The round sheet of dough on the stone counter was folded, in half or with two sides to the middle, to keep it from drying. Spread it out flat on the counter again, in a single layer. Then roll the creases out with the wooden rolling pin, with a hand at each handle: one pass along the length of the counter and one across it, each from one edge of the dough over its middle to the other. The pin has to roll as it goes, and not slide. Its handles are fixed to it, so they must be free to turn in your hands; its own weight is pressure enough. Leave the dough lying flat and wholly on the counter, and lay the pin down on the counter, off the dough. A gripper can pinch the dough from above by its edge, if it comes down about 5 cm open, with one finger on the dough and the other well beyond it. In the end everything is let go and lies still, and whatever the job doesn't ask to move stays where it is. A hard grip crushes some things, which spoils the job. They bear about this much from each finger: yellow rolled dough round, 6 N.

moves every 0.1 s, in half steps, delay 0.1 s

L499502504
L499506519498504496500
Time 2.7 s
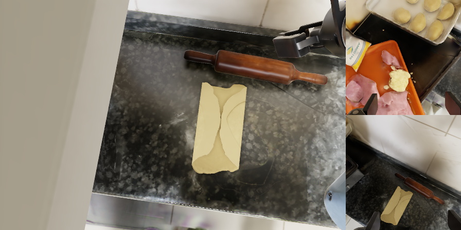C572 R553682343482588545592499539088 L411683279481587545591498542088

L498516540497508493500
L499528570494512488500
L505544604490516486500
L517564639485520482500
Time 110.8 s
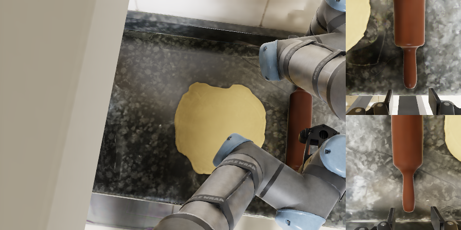C572 R587807385501600500401501512050 L578807305500600499599500489050

hold
hold
hold
hold
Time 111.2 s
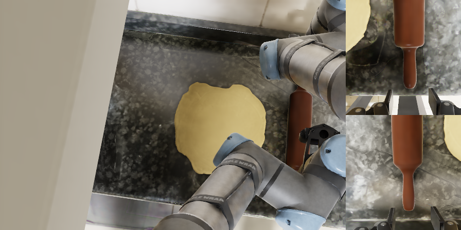C572 R587806385501600500401501512050 L578806306500600500599500489050

hold
hold
hold
hold
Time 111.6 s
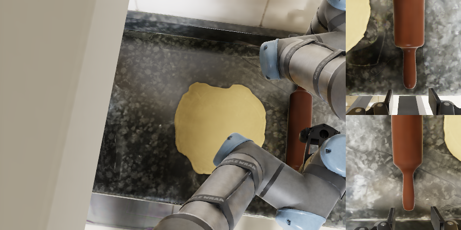C572 R587806385501600500401501512050 L578806306500600500599500489050

hold
hold
hold
hold
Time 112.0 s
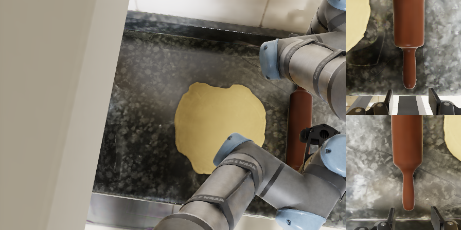C572 R587806385501600500401501512050 L578806306500600500599500489050

hold
hold
hold
hold
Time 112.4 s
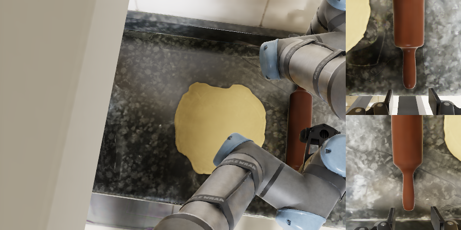C572 R587806385501600500401501512050 L578806306500600500599500489050

done
